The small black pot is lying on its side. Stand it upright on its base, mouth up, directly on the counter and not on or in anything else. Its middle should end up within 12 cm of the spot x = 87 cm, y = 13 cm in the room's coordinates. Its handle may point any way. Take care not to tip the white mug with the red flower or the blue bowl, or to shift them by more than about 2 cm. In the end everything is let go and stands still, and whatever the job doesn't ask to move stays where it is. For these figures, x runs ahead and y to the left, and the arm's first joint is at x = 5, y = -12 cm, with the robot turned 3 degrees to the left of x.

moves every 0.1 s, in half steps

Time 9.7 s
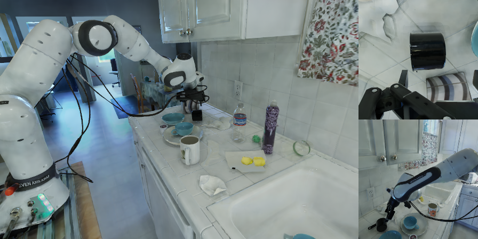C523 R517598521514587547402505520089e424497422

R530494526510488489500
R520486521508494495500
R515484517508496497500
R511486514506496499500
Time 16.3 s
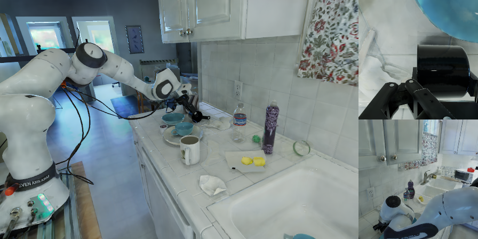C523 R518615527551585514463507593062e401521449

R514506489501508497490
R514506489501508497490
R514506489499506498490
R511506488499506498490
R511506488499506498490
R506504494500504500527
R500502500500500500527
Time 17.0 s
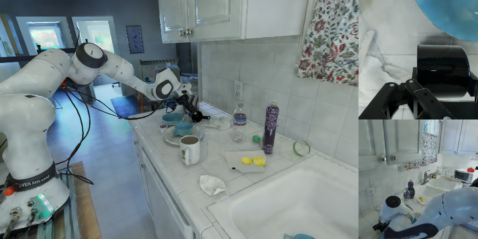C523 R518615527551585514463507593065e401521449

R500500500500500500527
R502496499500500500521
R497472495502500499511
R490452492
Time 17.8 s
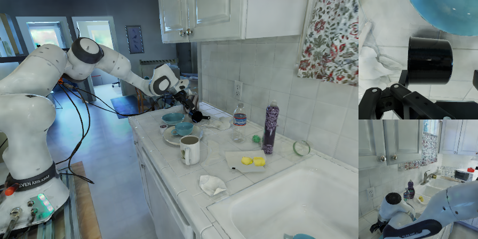C523 R514608529549585517455508589089e400515447

R477438460499448517500
R488452462502442518500
R498456466505438516500
R501458471508436514500
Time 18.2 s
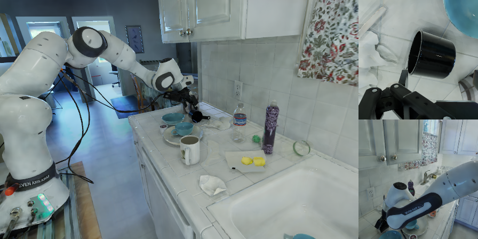C523 R514604526535589529431504572089e408505438

R501464476510434513500
R501468478512432511500
R502472480514430510500
R507474484517428508500
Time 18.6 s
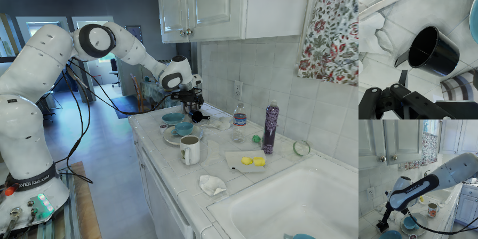C523 R517602523518589542410498544089e420501428

R511476488520428506500
R514480492523430502500
R515484498526432500500
R517494504528432499500
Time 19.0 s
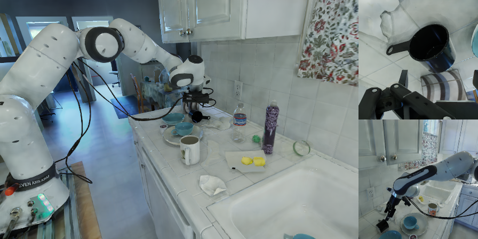C523 R519599520499584554401494508089e431503419

R515500509531432497500
R516504511535434495500
R513506513533444496500
R510506515531452497500
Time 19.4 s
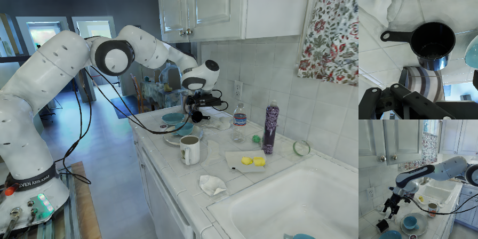C523 R521599519482576562403497475089e439511414

R504502518522468498500
R501500521516482499500
R497498521509492499500
R493496519506496501500
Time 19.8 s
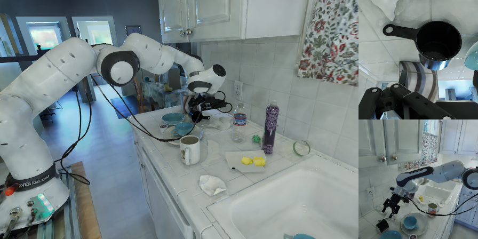C523 R523600520477572565406500466089e443517412

R490494514
R492496510
R493498507
R493502504
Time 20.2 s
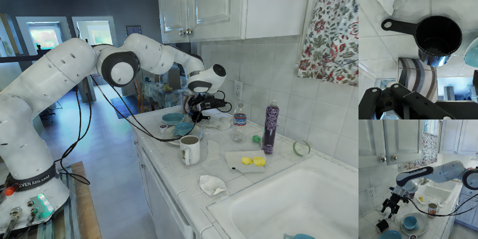C523 R522599521476571566406500465089e443517413

R497502502
R498502501
hold
hold
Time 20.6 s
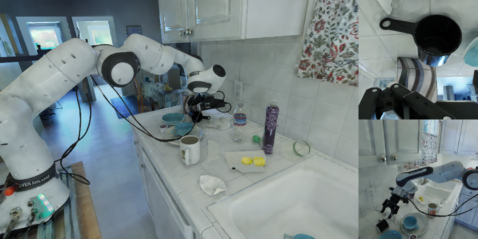C523 R521599522475571566406500465089e443518413

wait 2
R496518505
R492534510500498500500
R488558519
R488576526499496498500
R493580530
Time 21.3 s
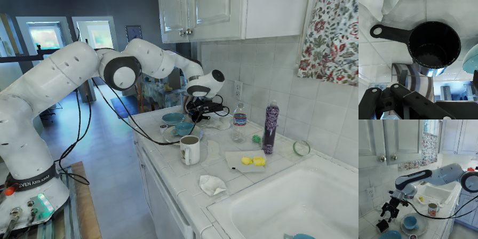C523 R518607524472571565407498463089e443522414

R498576532
R507562526
R511550521500504496500
R514534515500504496500
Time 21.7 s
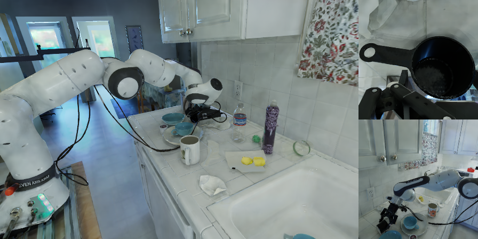C523 R516616527471570565407498462089e444529417

R515524512499504494500
R514514508499504494500
R513508506499504494500
R512504504499502494500
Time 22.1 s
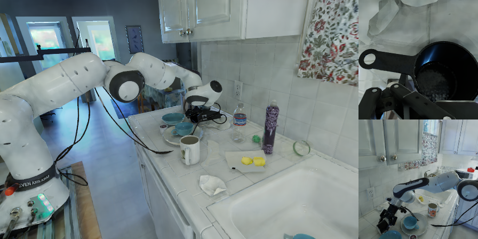C523 R516618528472570566407498462089e444532418

R513504502
R513504502
R510506501
R509506499
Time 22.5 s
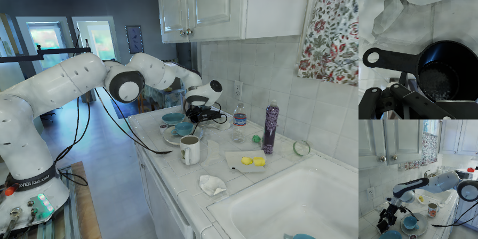C523 R517618528473570566407499463089e444532418

R504506500
R502504499
hold
hold
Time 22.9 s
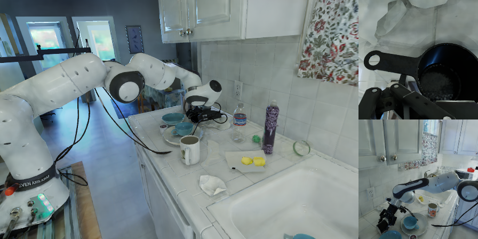C523 R518619528474571565407500463089e443532418

hold
hold
R500498500499502503460
R500498500499502503460
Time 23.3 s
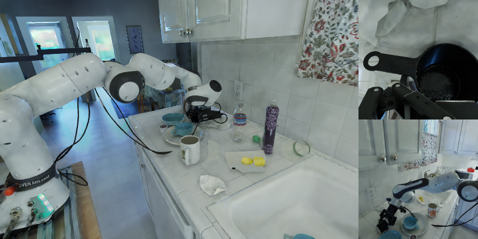C523 R518619528474571565407500463081e443532418

R500498500499502503460
R500498500499502503460
R500498500499502503460
R500496500501500502460
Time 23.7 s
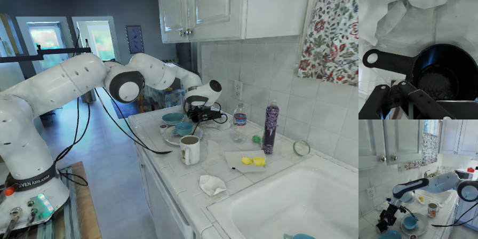C523 R518619528474571565407500463076e443532418

R500492500497496495490
R499486498494492490490
R499478498487484480490
R497470499482478471490
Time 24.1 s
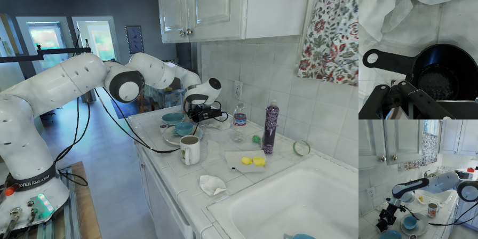C523 R519618528476575562408504460076e443532419

R498462497473470460490
R497456495468462452490
R499454491465458447490
R500454488463456445490
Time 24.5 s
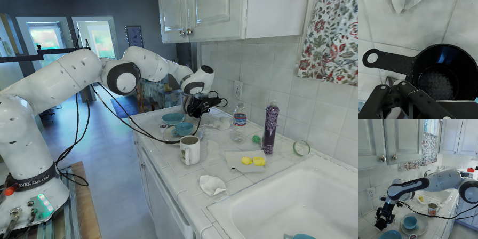C523 R519613530486588546419517444076e438528424

R503458486462456446490
R507462484462456446490
R511466484462456446490
R513468487463454445490
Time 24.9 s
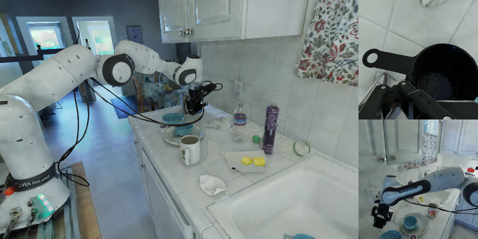C523 R520608530505596527438524425076e432524430

R518478491463454445490
R519486493462454446490
R521500492460456447490
R522508493460456447490
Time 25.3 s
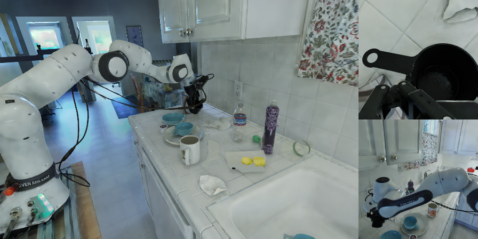C523 R523605532528595512463523410076e425523436

R521518492461456449490
R520528490461456449490
R518532487463458452490
R516532483464462454490
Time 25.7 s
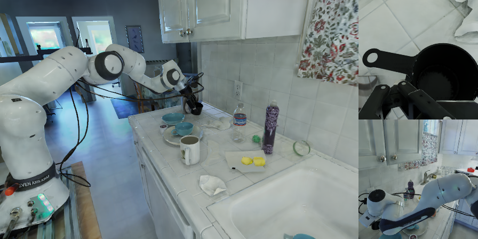C523 R525609535552585504488512401076e419525441

R513528480470468462490
R512524478474474466490
R511528476485484479490
R512534474491492489490
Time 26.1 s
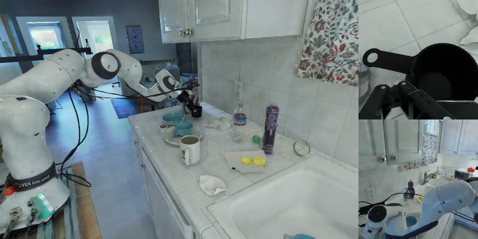C523 R525613535565576502503500400076e414527444

R512536474
R515532474
R514526477
R513522480
